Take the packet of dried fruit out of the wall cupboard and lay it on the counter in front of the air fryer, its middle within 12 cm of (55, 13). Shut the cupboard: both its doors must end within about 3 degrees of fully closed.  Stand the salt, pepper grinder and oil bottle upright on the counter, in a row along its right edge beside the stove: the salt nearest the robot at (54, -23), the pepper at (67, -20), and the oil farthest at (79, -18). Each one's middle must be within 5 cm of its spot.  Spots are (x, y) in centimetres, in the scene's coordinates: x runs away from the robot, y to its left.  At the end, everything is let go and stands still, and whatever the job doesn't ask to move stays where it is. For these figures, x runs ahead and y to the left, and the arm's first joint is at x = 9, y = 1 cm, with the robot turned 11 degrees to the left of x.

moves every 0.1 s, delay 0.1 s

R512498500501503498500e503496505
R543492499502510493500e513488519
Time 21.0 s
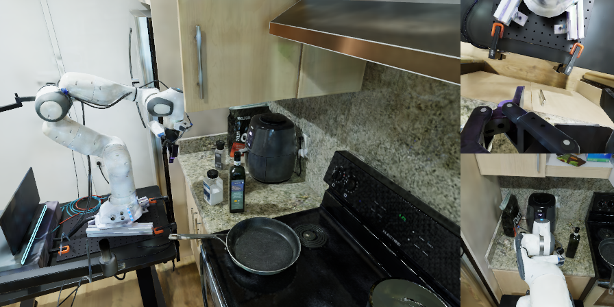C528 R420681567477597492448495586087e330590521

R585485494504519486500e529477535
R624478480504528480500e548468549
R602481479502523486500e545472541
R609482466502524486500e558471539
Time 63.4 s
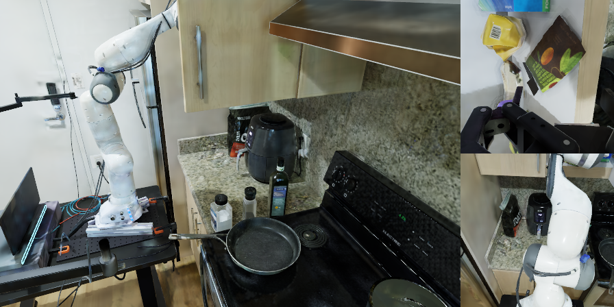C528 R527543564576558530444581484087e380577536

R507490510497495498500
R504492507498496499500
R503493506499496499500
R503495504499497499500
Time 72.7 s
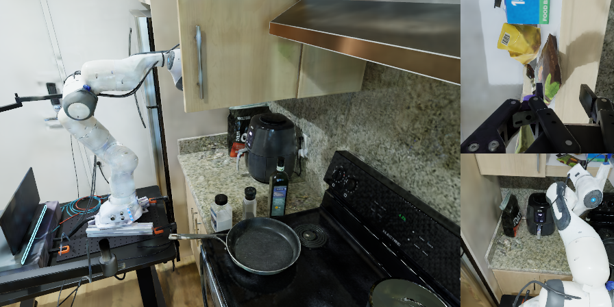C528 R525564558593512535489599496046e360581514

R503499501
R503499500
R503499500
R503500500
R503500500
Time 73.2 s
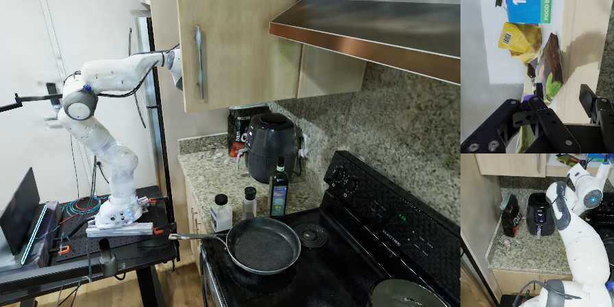C528 R525563558593512535489599496046e361581514

R502501500
R502500499
hold
hold
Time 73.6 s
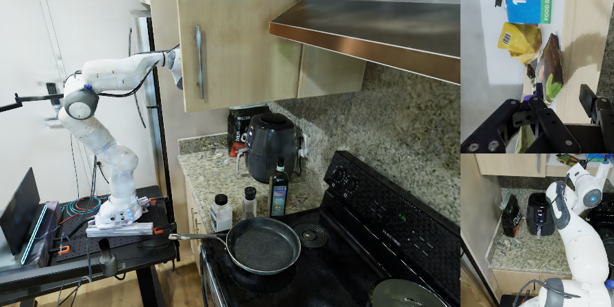C528 R526563558593512535489599496046e361581514

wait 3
R505501502
R511500504
R517500507
R520499509
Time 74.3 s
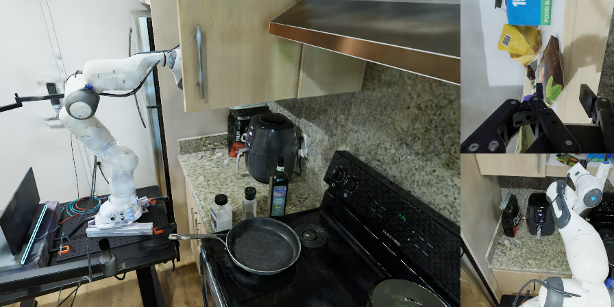C528 R527563558593512534489599496046e362581515

R516499508
R515498507
R512497505
R511497504
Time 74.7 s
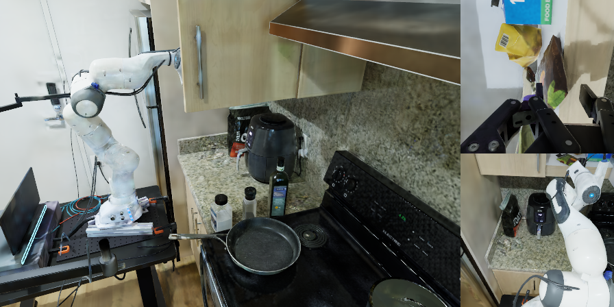C528 R532564560593512534488599496046e367580516

R511497504
R510495504
R509493503
R506493502
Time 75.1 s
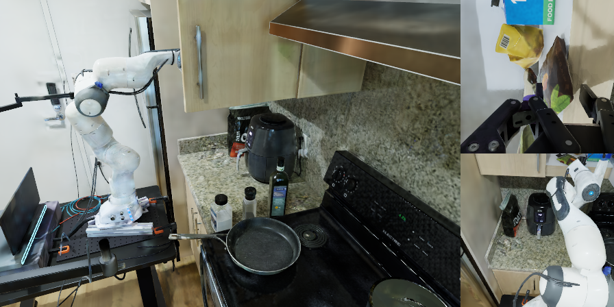C528 R535563561593512534488599497046e370580518

R504495502
R502498502
hold
hold
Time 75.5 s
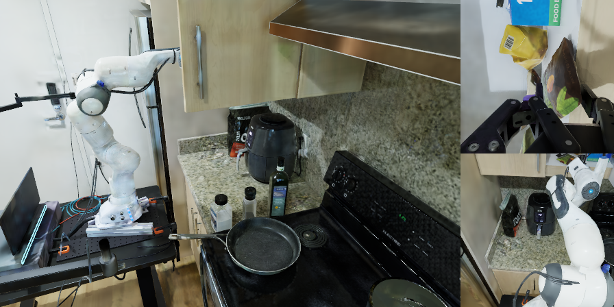C528 R536561562593511534489599496046e371579519

hold
R500499501
R500497501
R500496501499500501460
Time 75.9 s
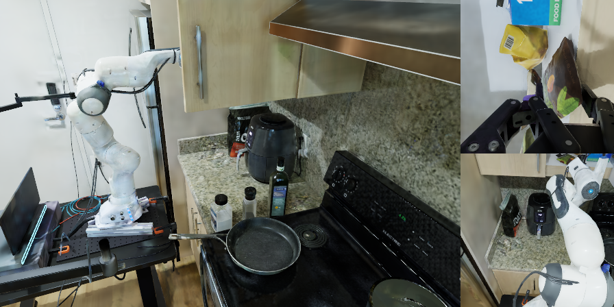C528 R536561562593511534489599496046e371579519

R500496501499499501460
R500497501499500501460
R499497500500500501466
R499498500500500501475
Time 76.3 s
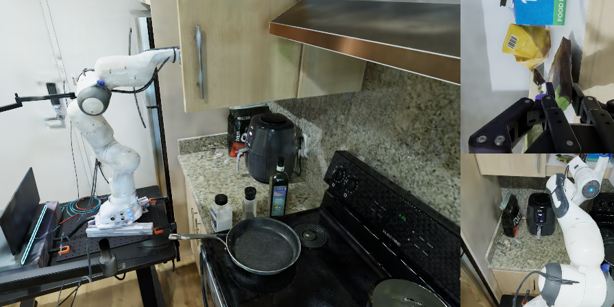C528 R536560562593511534490599496019e371579519

R499499500500500501485
R499496500500500501493
R499493500500500502495
R499486500500500502495
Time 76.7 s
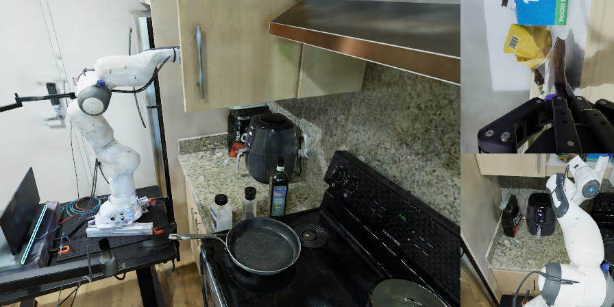C528 R536559562593511534490599496005e371579519

R499480500500500502495
R499472499
R500467499
R501476498
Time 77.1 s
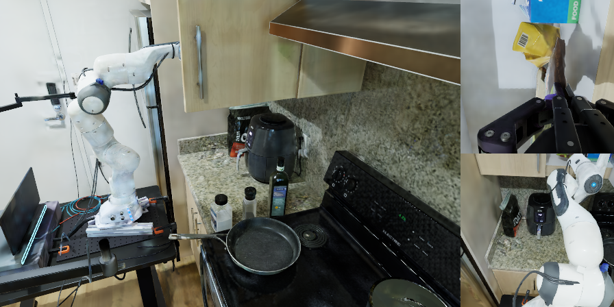C528 R536553562593511536490599496005e371579521

R502486498
R502497498
R502502498
R501503498
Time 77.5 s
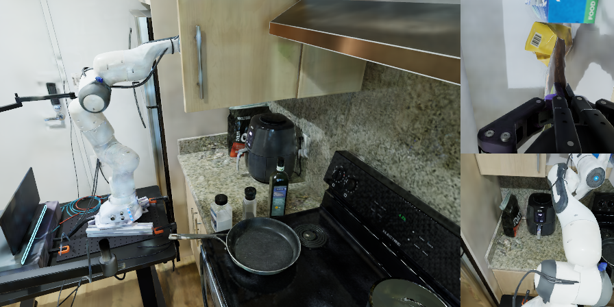C528 R536548562593511536490599496005e372578522

R500502498
R499501498
hold
hold
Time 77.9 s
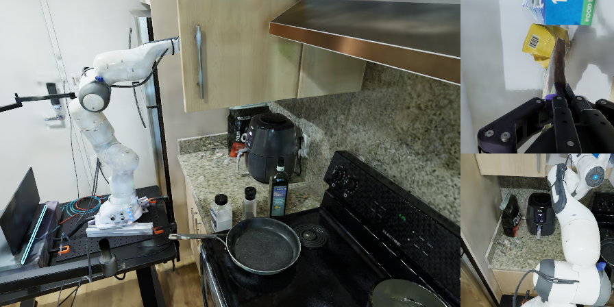C528 R536548562593512534488599496005e372578523

hold
hold
hold
R486499495500501501494
R472499490500502502494
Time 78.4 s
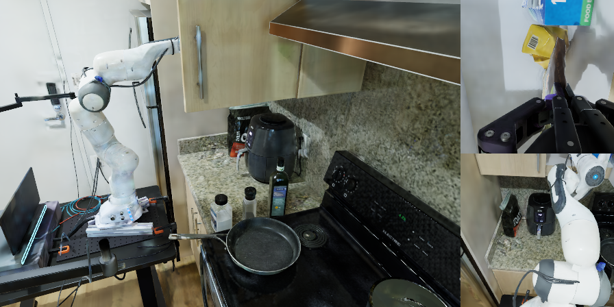C528 R536548562593513534488599496005e371578523

R459499486500502503494
R449502484500501504494
R443504483500501504494
R440506483500501504494
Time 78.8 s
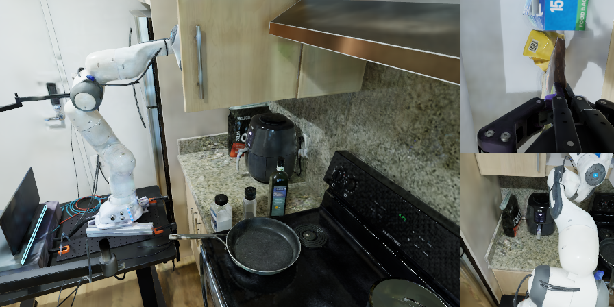C528 R529546558594516530485599496005e363579524

R439507484500501504494
R440508485500501504494
R440512486501502505494
R441515487501502506494
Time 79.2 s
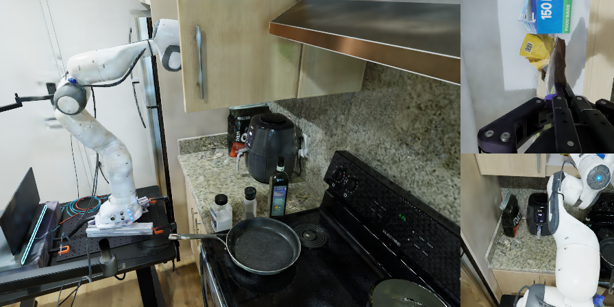C528 R514545552594520527480598496005e350581522

R452516491500502505494
R457526496500503506494
R461535500500505509494
R464540503500506510494
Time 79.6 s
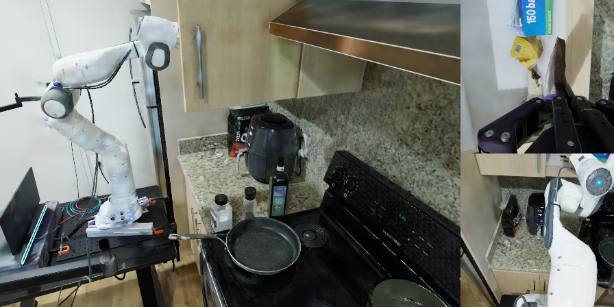C528 R502548549593526524473596498005e338585523

R470545507500508510494
R475548510500508511494
R479552512499509511494
R484541509499506508494
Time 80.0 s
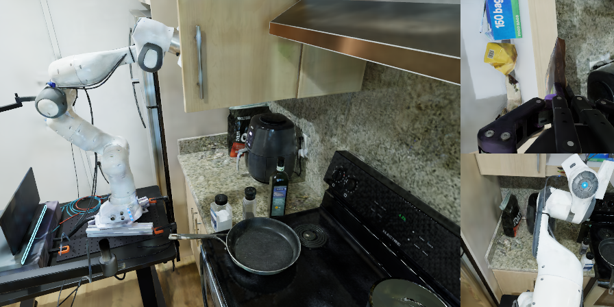C528 R495560551591538516461592500005e331587529

R486540509499507508494
R485542509500507509494
R484546511500508511494
R486538509500506508494
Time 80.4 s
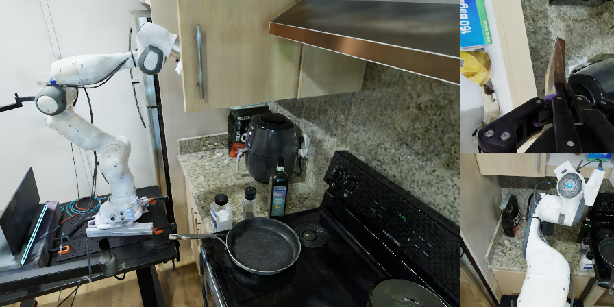C528 R493572554587548508451587504005e329588535

R486538510499506508494
R485540510499507508494
R484545511499508510494
R486536509499506507494
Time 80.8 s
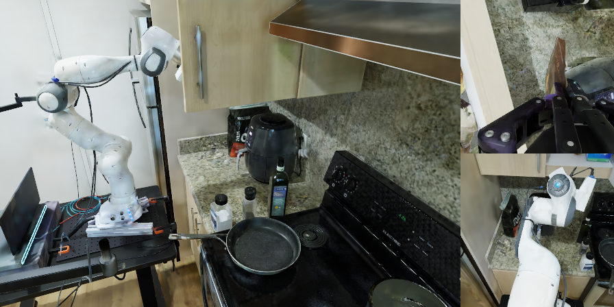C528 R491584557581558502442581508005e328589539

R486537510499507508494
R486539510499507508494
R486543511499508509494
R488535509499506507494
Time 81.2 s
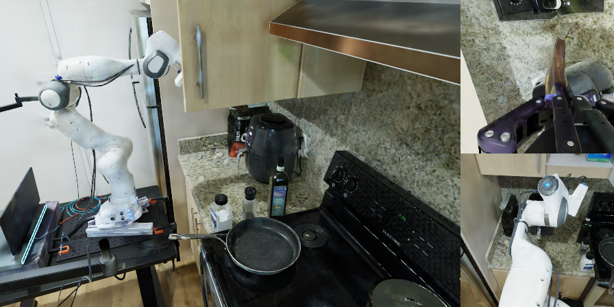C528 R488596561574567495434574513005e327589543

R489536510499506506494
R490538510499507506494
R489543512498508506494
R491536510498506505494
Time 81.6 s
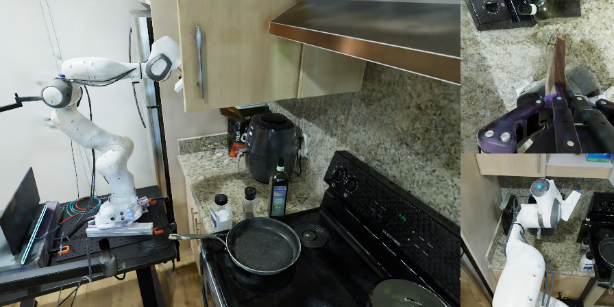C528 R486608564567573489429568518005e328589547

R491537511498506503494
R491538510498506502494
R490543512497507501494
R491535509497506501494
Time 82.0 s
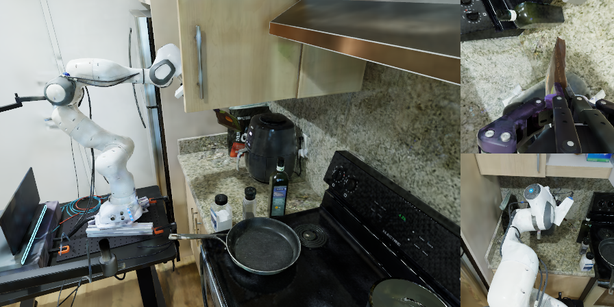C528 R484619567562576483427564523005e328589550

R492536510497506499494
R492537510496506497494
R492541511496507496494
R494534509496505495494
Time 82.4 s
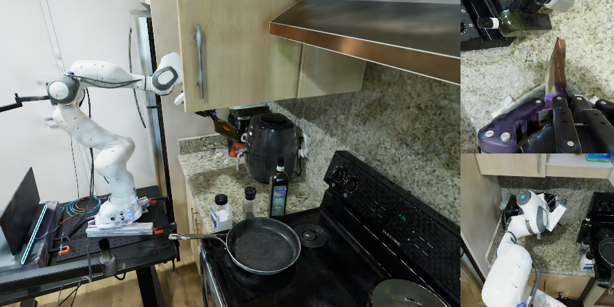C528 R481631571558577475428563528005e328590554

R494534509496505493494
R494535508495506491494
R493539509494507489494
R493531506495505490494
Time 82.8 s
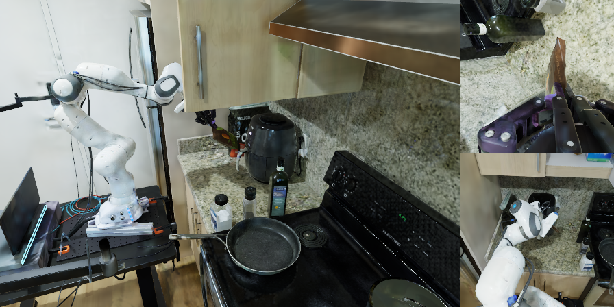C528 R480643575558575467432566532005e328591559

R493531505494505489494
R493532505494506489494
R493536507493507488494
R494529505494505489494
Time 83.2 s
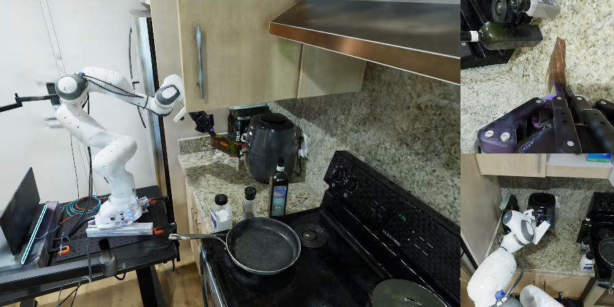C528 R478655579560569459439572534005e327594566

R495529504494505489494
R495530504494506488494
R495534506493507488494
R497527504493505489494
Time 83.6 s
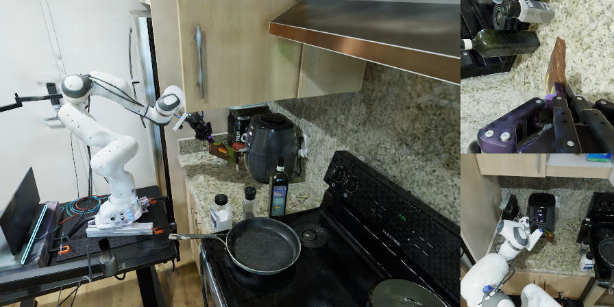C528 R475667582560563451448578535005e327598574

R498528503493505489494
R498529504493506489494e497527532
R498533507492507488494e499530536
R500525506493505490494
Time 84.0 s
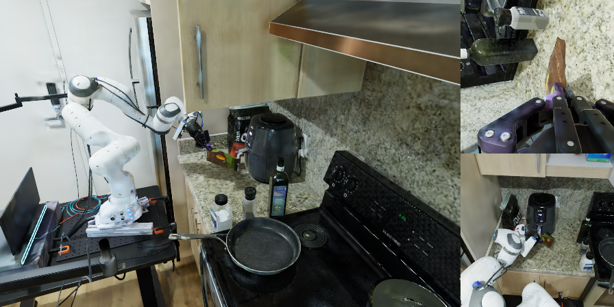C528 R473678585561555443457583535005e327603582

R500525506493505491494
R500526506493506491494
R499531507493507490494
R500536507493507491494
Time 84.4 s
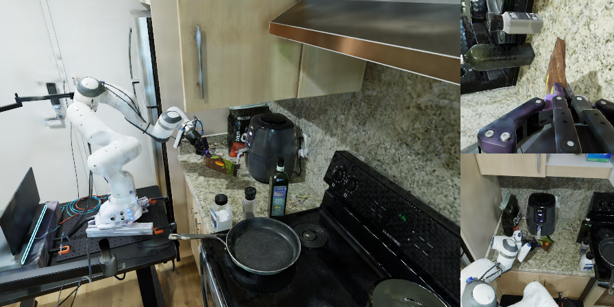C528 R471690588561548437465588533005e329609590

R501538504494506492494
R503528501495504494494
R504527498496503496494
R504528497497502497494
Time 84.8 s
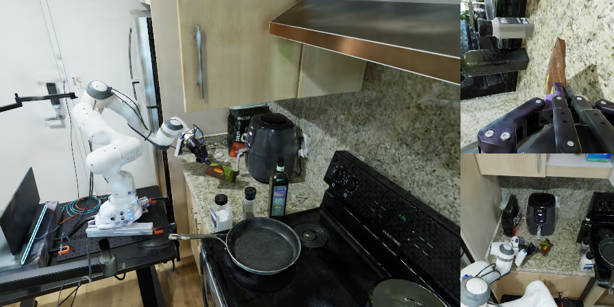C528 R470702590560542432472591532005e332616599

R504533498497501497494
R505537498498500498494
R507532498498500498494
R509526497
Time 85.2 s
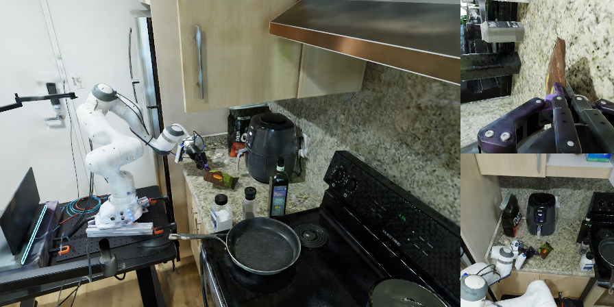C528 R469712590559541430473591531005e335621603

R509515497499499498524
R509508498499498498524
R508504498499498498540
R507503499499498498532
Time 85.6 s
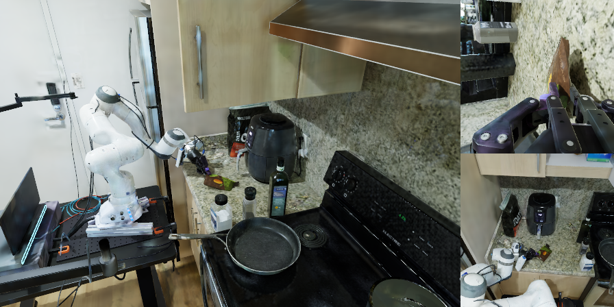C528 R470717590558540430474592530020e336625606

R505503500500498498523
R504502501500499499514
R500503505505499503505
R496504509510499508500
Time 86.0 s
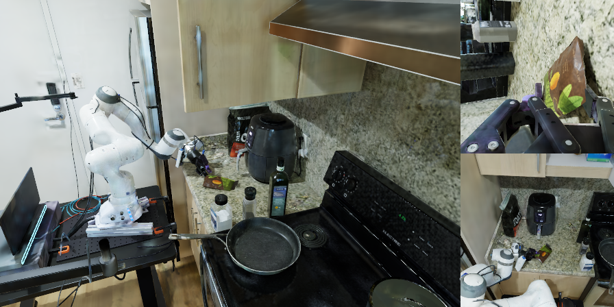C528 R469718591559540430474591531048e336624606

R492504512515499513500
R488504513518498517500
R485492511515498516500
R483482508512498514500
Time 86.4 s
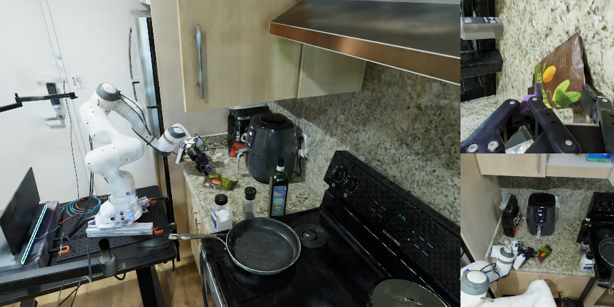C528 R469718596556552435468586541048e338618603

R482468505508498510507
R482458502504498508507
R484448498501498506521
R487441495499497505516
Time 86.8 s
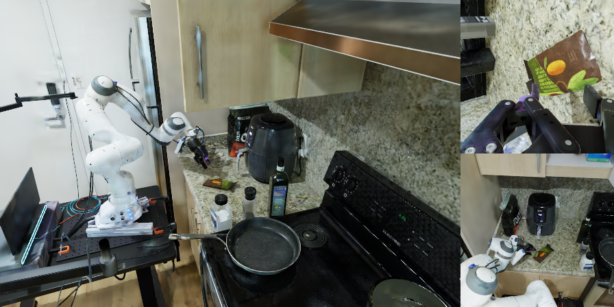C528 R467707599552562440463579549056e339607595

R491438493499497504529
R493436493498497503520
R494457494498497503513
R495476496498497503500
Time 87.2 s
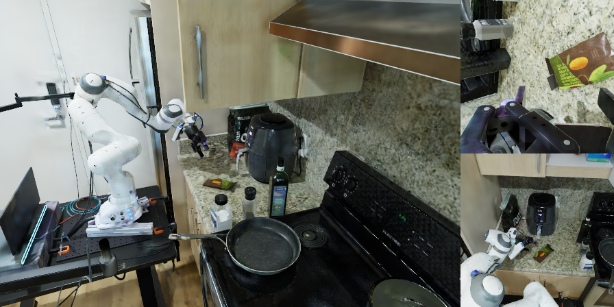C528 R465688599551563441462578550085e334601586

R496492497498497503500
R497498497498497503500
R497498497498497503500
R497498497498497503500
